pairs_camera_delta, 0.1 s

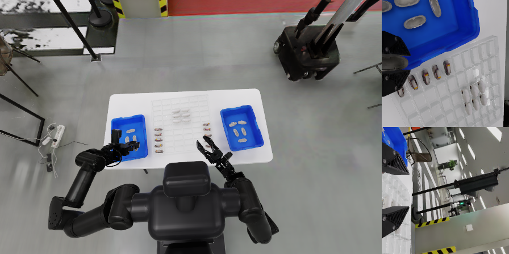R 61 78 1176, -63 -74 25, 75 -48 46, 50. L -345 106 1218, 36 -17 92, 93 17 -34, 22. Camera 1328, 0 -37 -93

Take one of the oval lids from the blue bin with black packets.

R: position x=-15 y=-1 z=+1 rotation rx=+1.4 ry=-1.0 rz=-3.8 grip=-1 | L: position x=+11 y=-1 z=-11 rotation rx=+2.9 ry=+3.4 rz=+2.3 grip=-11
